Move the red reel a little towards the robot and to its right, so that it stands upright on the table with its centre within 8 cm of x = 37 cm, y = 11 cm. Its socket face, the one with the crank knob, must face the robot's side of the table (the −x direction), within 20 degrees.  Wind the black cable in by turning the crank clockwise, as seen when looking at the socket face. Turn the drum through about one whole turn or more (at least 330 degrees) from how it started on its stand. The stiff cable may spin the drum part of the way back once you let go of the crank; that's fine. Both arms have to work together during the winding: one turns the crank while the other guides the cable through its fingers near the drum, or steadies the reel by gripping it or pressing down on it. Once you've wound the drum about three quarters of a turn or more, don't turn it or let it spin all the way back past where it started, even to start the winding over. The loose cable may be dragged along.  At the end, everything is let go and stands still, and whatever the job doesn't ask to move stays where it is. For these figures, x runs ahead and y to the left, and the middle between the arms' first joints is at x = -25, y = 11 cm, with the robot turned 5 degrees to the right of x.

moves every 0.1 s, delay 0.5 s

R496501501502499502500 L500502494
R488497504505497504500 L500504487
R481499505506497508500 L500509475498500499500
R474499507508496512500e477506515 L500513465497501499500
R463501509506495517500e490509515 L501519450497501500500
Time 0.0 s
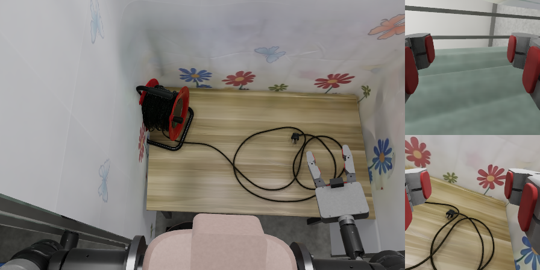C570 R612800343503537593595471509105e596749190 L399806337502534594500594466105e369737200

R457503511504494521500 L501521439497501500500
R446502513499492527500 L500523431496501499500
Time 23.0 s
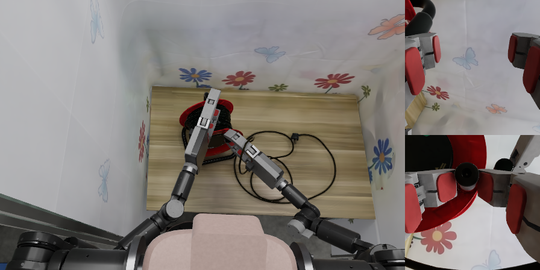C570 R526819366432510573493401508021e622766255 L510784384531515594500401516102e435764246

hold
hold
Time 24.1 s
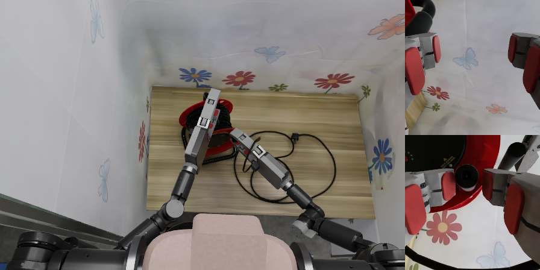C570 R530822367433512574492401508039e622766255 L510784384531515594500401516102e435764246

hold
R501500498
R503500495
R506500490499500499500
R509499487498500498500
R511499485498500498500
R512503483497500497500
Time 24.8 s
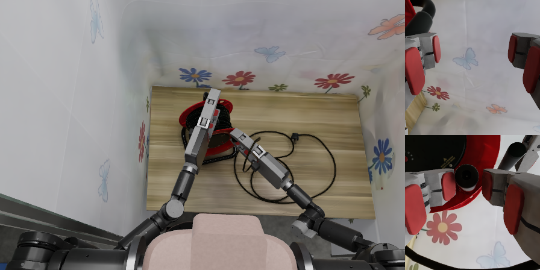C570 R530821367433511574492401508040e622766255 L510784384531515594500401516102e435764246

R514512485494499494495
R515521486491499492500
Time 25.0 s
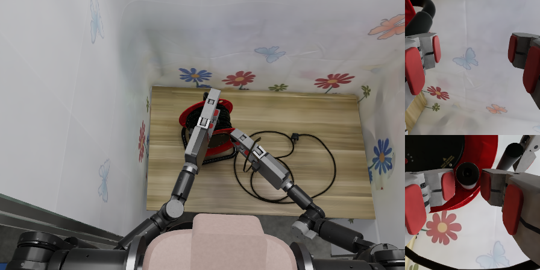C570 R530821366433512574492401508039e623766253 L510784384531515594500401516102e435764246

R516528488490499490496
R516533489489498489500
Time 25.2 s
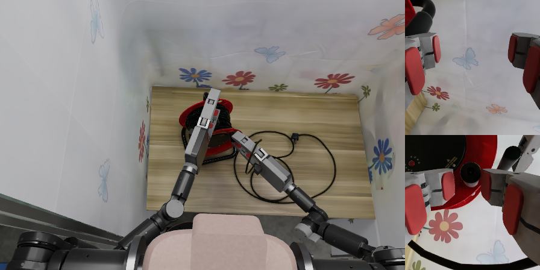C570 R533821362433514573490401510041e627766248 L510784384531515594500401516102e435764246

R516537490488498488500
R515536491488498488495
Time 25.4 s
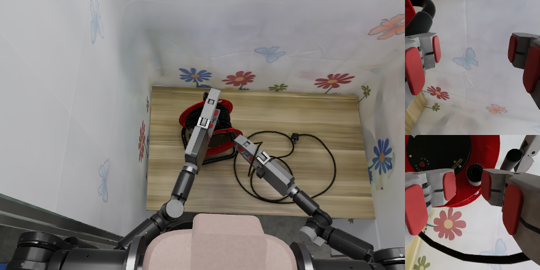C570 R535823359434519572487402513037e629766244 L510784384531515594500401516102e435764246

R515535492489499489500
R515537493490499488507
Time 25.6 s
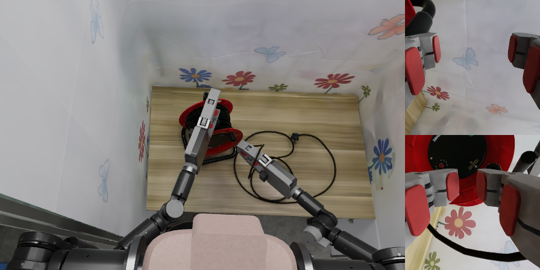C570 R539830355435532569478405523023e631765240 L510784384531515594500401516102e435764246

R514536493490498489500 L500499499501500500500
R514534493490498490500 L500496499
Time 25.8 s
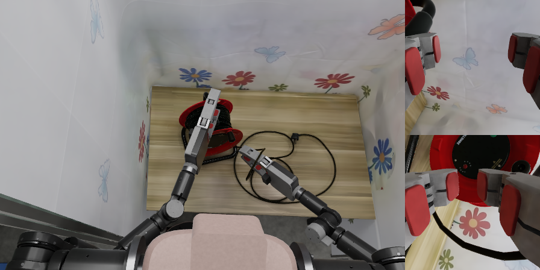C570 R542837353436541565471409529028e631765238 L510784384531515594500401516102e435764246

R519526490493498491500 L501491497503501499500
R523516487495499494500e505498499 L501487496504500499500
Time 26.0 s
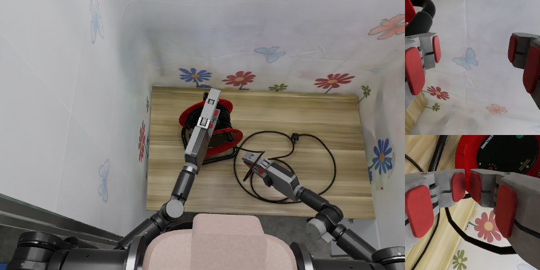C570 R546847349440555558461417539027e629766238 L510784384531515594500401516102e435764246

R529506481497499497500 L501485493504500500500
R533498477500498499500 L501483490505500499500
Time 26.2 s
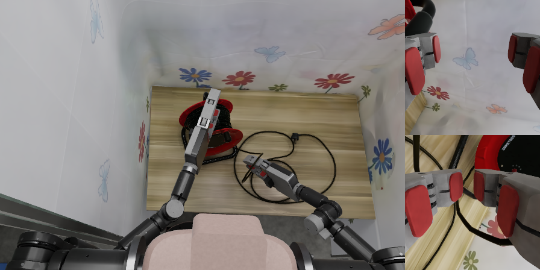C570 R548855347444564552453424544020e627766240 L510784384531515594500401516103e435764246

R532489477501497501500 L501486485504500499500
R532483477501498502500 L501489480504500500500
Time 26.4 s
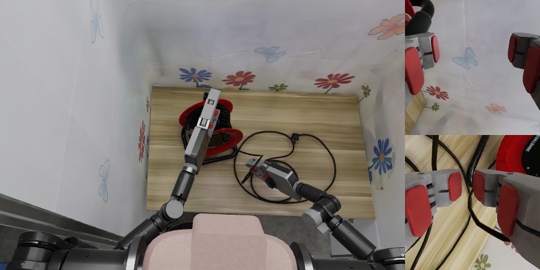C570 R553861346449571548448430548025e626766243 L510783383532513594498401515106e434765246

R526479483502498502500e533478484 L500492479
R519477487503498503500 L501494480502501500500
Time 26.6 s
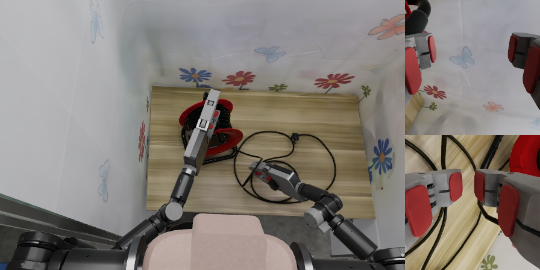C570 R558863341450574545445432550020e630765241 L510780382532511594498401512106e433765245

R513482492502499502500 L500497486
R509490494501499501500 L500499491
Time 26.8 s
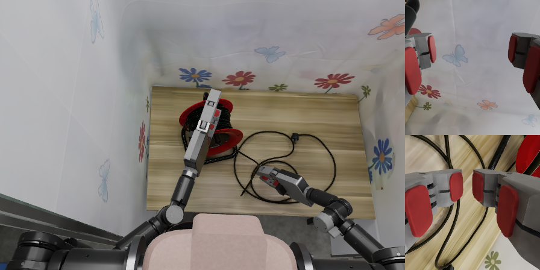C570 R565861336448573545445432548024e638761237 L510776379532507595496400508106e432766243

R503495497 L500499496
R501500498
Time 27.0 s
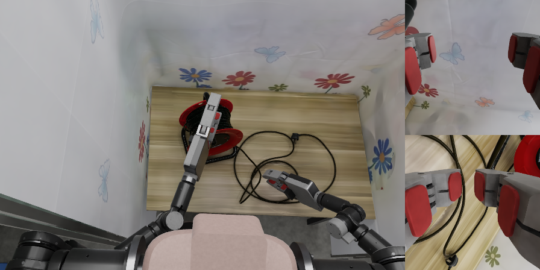C570 R571856332446571545445430546021e646756234 L510774375532505595496400506106e430766240

hold
hold
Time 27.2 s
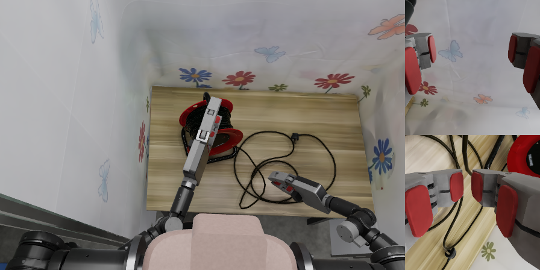C570 R573852331445569546447428544022e649753233 L510773372532504595496400505106e430766238

hold
hold
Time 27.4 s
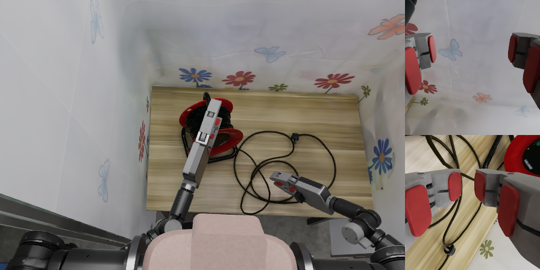C570 R575850330444568547447427544023e652751232 L510773370533503594496400505106e429767237

hold
hold
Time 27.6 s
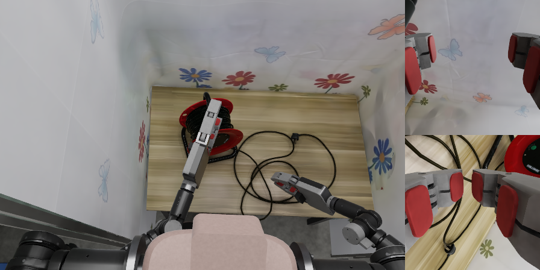C570 R574850330444568547447427544021e652751232 L510773370533503594496400505106e429767237

hold
hold
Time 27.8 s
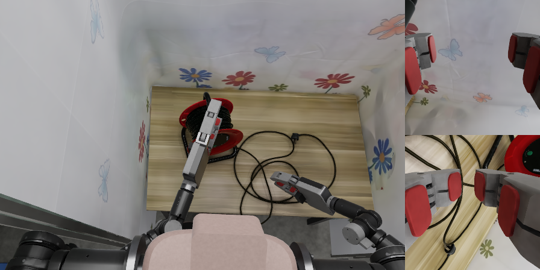C570 R574850330444568547447427544024e652751232 L510773370533503594496400505106e429767237

hold
hold
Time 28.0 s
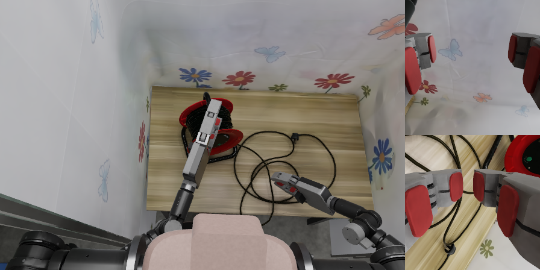C570 R574850330444568547447427544021e652751232 L510773370533503594496400505106e429767237

hold
hold
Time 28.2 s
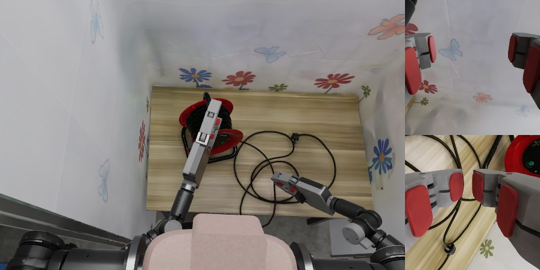C570 R574850330444568547447427544024e652751232 L510773370533503594496400505106e429767237

hold
hold
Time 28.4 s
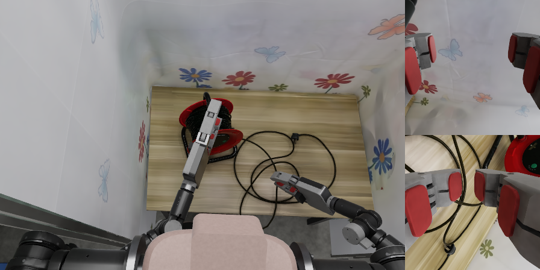C570 R574850330444568547447427544022e652751232 L510773370533503594496400505106e429767237

hold
hold
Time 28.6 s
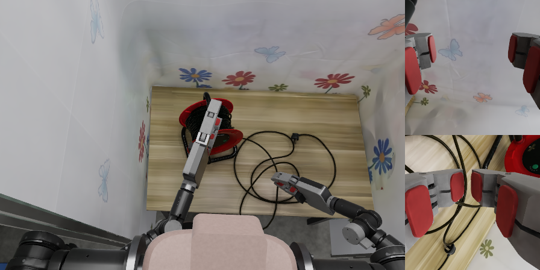C570 R574850330444568547447427544022e652751232 L510773370533503594496400505106e429767237

hold
hold
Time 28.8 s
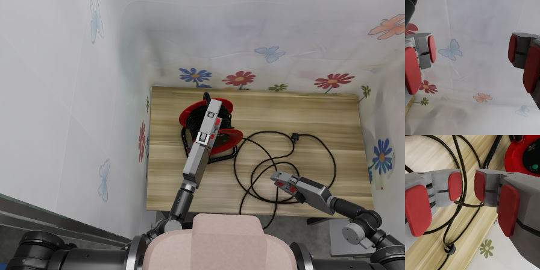C570 R574850330444568547447427543022e652751232 L510773370533503594496400505106e429767237

hold
hold
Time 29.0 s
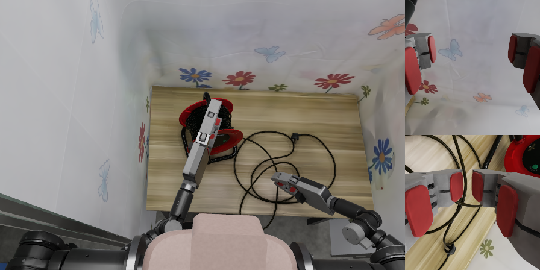C570 R574850330444568547447427543021e652751232 L510773370533503594496400505106e429767237

hold
hold
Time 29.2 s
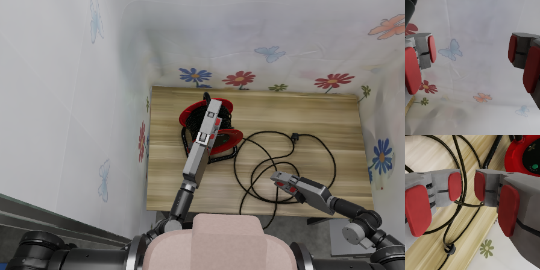C570 R574850330444568547447427543024e652751232 L510773370533503594496400505106e429767237

hold
hold
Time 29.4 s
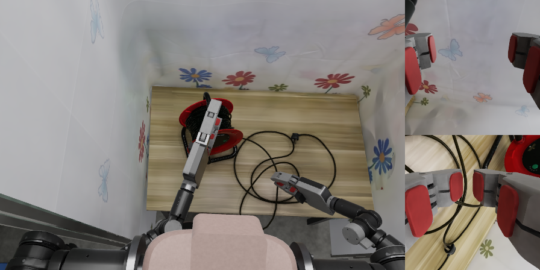C570 R574850330444568547447427543021e652751232 L510773370533503594496400505106e429767237

hold
hold
